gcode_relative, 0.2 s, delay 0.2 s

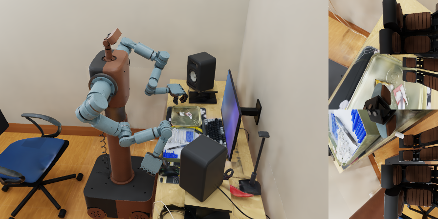R 325 -307 -2, 17 90 -39, 72 16 67, 22, tips -71 -78 103, -72 -108 109, -50 -119 108, -14 -82 62, 5 -92 53. L 415 269 89, -18 7 -98, 61 79 -6, 40, tips -73 77 106, -77 126 112, -53 137 111, -12 82 60, 8 92 54. Camera 495 -1561 1272, -9 82 -56, 99 10 0

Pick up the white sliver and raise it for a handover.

T1 G91 G1 X1.1 Y-0.1 Z0.0 A0.0 B0.0 C0.0 S24.3
T2 G91 G1 X0.0 Y0.0 Z0.0 A0.0 B0.0 C0.0 S42.2
